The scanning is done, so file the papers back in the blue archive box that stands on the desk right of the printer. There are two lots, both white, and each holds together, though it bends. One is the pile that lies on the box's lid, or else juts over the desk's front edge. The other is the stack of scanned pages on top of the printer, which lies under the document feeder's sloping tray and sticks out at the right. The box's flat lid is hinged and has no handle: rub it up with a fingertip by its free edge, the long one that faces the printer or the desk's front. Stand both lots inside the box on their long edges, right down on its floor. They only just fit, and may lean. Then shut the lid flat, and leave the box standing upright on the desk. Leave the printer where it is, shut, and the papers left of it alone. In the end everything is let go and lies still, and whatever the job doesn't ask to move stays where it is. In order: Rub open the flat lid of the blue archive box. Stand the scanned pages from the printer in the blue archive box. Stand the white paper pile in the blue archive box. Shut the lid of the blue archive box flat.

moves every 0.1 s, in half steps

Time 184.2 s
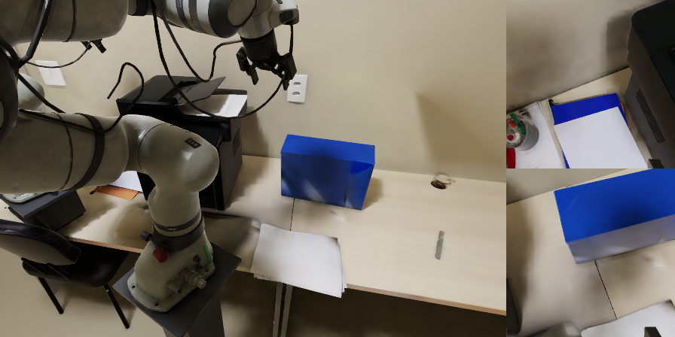C535 R513565435525587542586500449088e422519315 L348565540524588540584502446088e284517404

R516520515503510507500
R532542529509520514500
R538548533508518512500
R536544534508518512500
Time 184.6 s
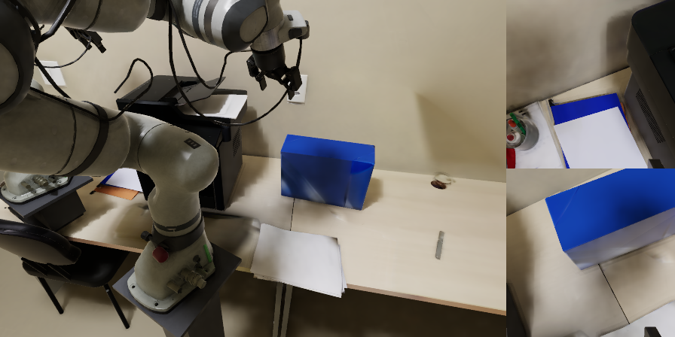C535 R519572440523587543579509439088e427511322 L348565540524588540584502446088e284517404

R534538533509520514500
R535540530508518512500
R535542532508518512500
R534542533510520515500
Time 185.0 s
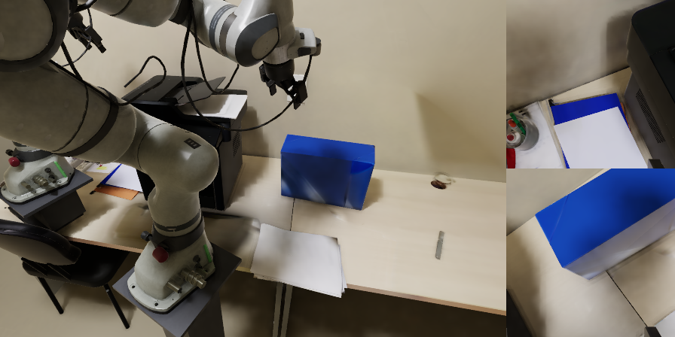C535 R525579445522587544569518430088e433503329 L348565540524588540584502446088e284517404

R533540531509518514500
R536542534508518512500
R535540536509520514500
R533540531508516512500
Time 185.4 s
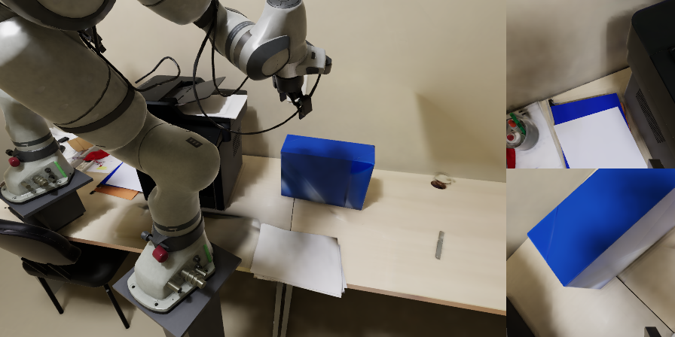C535 R532588451519586547556530423088e443496339 L348565540524588540584502446088e284517404

R534542534508518512500
R534542534511520514500
R533542531509518514500
R536542534508518512500
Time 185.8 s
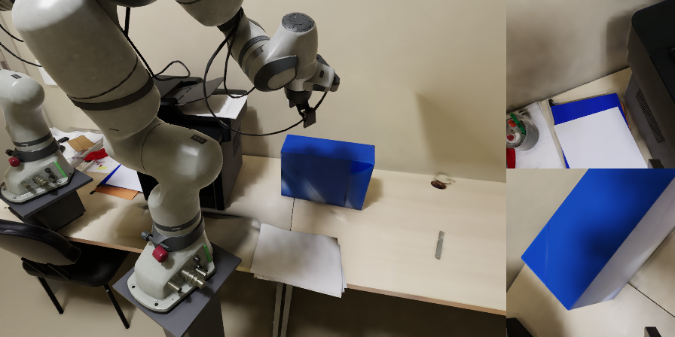C535 R539598458518585550540540417088e457492352 L348565540524588540584502446088e284517404

R537540535509520514500
R535540532508516512500
R538544533508516512500
R537542535511520514500
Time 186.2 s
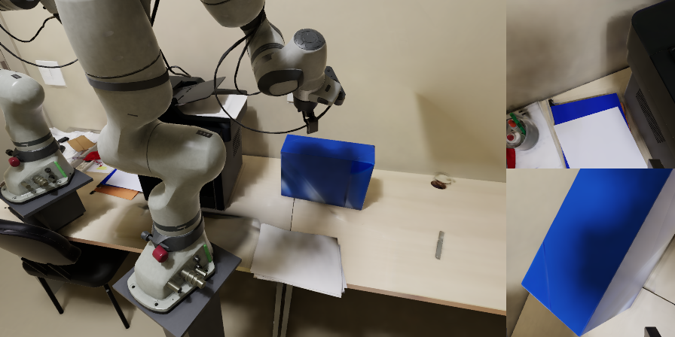C535 R546607465516584553523549416088e466491365 L348565540524588540584502446088e284517404

R535540530508518512500
R536542534507518510500
R535542536509520514500
R537542531510518511500
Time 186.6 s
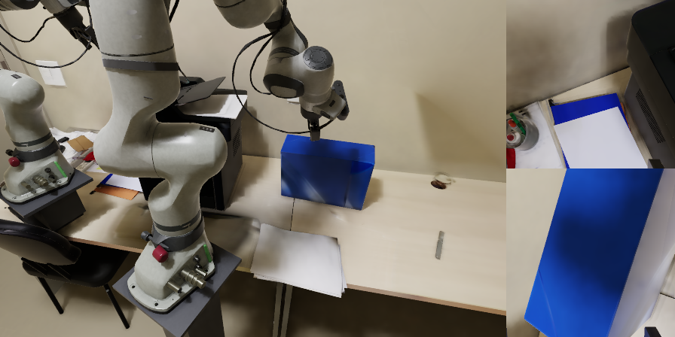C535 R553616471516582555506555416088e470494383 L348565540524588540584502446088e284517404

R536542534508518512500
R536542534511520513500
R536540529508516512500
R535546530508516512500
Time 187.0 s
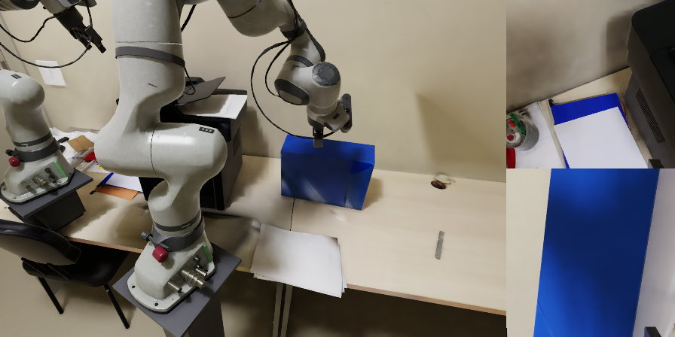C535 R559623476516580557492559420088e471499399 L348565540524588540584502446088e284517404

R531546532508518512500
R533552531507516510500
R520532519504508505500
R508524512
